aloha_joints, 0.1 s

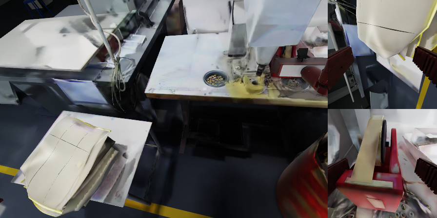R joints 32 69 -14 -66 12 43 94, 964 -284 84, 93 -1 -38, -1 -100 1, 92. L joints 134 60 -123 -95 5 -37 44, 231 779 23, 82 -3 -58, -58 2 -82, 79. Base. Head 17 55. Camera 328 11 567, 54 29 -79, 24 -95 -18
[2.342, 1.039, -2.140, -1.650, 0.082, -0.651, 0.768, 0.86, 0.553, 1.204, -0.246, -1.148, 0.215, 0.756, 1.641, 1.00, 0.000, 0.000, 0.000, 0.294, 0.958]

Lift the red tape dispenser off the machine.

[2.358, 1.046, -2.150, -1.654, 0.083, -0.662, 0.766, 0.87, 0.533, 1.245, -0.232, -1.042, 0.220, 0.696, 1.618, 1.00, 0.000, 0.000, 0.000, 0.294, 0.960]
